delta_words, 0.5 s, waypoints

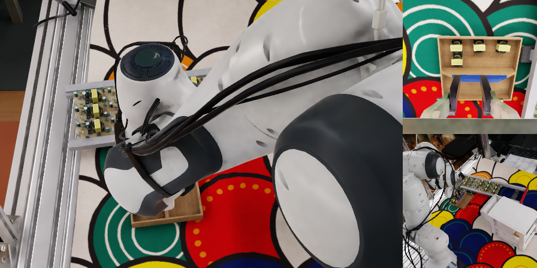R -58 813 426, 0 100 1, -16 -1 99, 27. Camera 892, 2 84 54, 100 -2 0

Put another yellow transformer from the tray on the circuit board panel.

R left 8 down 2 near 25 tipnear 1 open 1
